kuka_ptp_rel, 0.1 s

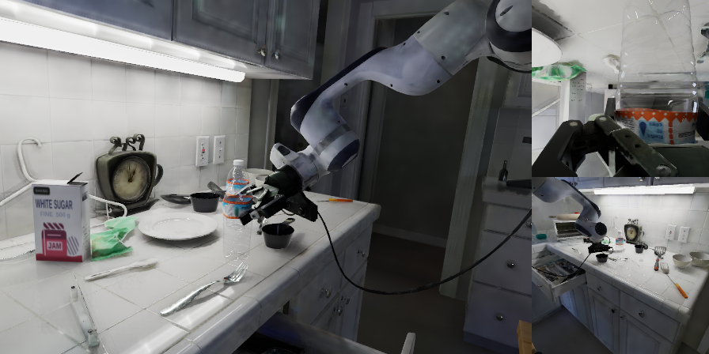R joints -19 32 12 -104 75 124 -127, 705 75 105, 37 81 -46, -91 41 0, 66. Camera 254 670 341, 53 -83 -19, -84 -54 7

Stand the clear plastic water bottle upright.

PTP_REL {A1 -0.12, A2 -0.01, A3 0.13, A4 -0.02, A5 -0.07, A6 0.05, A7 0.04}
GRIP(25.9)
